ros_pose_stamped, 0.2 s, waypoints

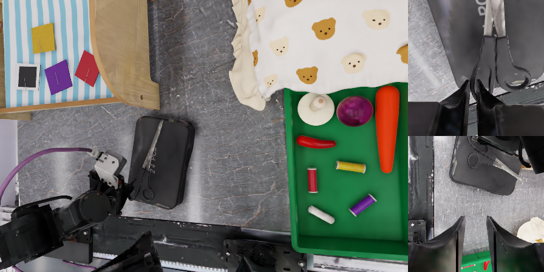R 99 -116 261, 23 59 -77, 92 12 37, 29. L 165 29 96, 37 -15 -92, -35 -94 1, 7. Camera 301 -349 675, -1 29 -96, 1 -96 -29
right_pose: {position: {x: 0.0993, y: -0.1160, z: 0.2607}, orientation: {x: -0.578, y: -0.743, z: -0.324, w: 0.097}}
right_gripper: {position: 0.0295}
left_pose: {position: {x: 0.1654, y: 0.0293, z: 0.0964}, orientation: {x: 0.964, y: -0.173, z: 0.199, w: 0.041}}
left_gripper: {position: 0.0074}

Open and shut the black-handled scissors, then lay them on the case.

right_pose: {position: {x: 0.0993, y: -0.0972, z: 0.2597}, orientation: {x: -0.539, y: -0.765, z: -0.348, w: 0.056}}
right_gripper: {position: 0.0286}
left_pose: {position: {x: 0.1721, y: 0.0283, z: 0.1343}, orientation: {x: 0.929, y: -0.274, z: 0.220, w: 0.120}}
left_gripper: {position: 0.0000}
